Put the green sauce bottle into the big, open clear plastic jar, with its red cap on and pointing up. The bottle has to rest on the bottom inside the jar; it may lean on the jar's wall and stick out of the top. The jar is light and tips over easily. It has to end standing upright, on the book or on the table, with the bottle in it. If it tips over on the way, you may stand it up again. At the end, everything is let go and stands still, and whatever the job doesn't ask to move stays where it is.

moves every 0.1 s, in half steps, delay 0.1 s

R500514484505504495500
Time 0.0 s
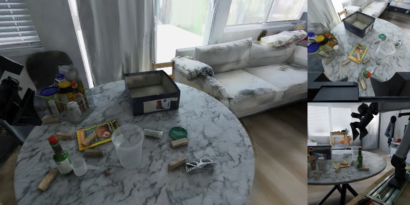C535 R406584346538569562584502446074

R499528465510508492500
R497546448513510489500
R500550444513514489500
R507544456511512488500
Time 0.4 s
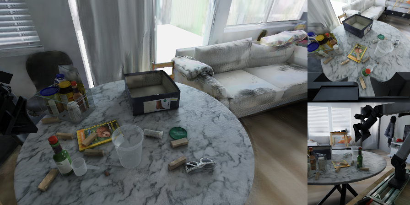C535 R404588339543563565583501444074

R510536468511512488500
R512530476511510490500
R510528478508508492500
R509526482506508493500
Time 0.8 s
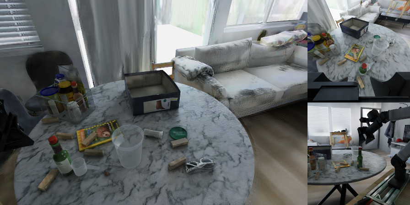C535 R404592334549557566580501440074

R506524483503506495500
R504526484503506497500
R504528483500506498500
R503530480500506498500
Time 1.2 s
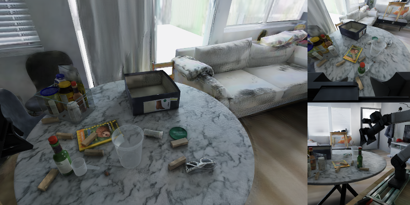C535 R405593332552552567579500439074

R504528483
R503524486
R502520492
R501522494
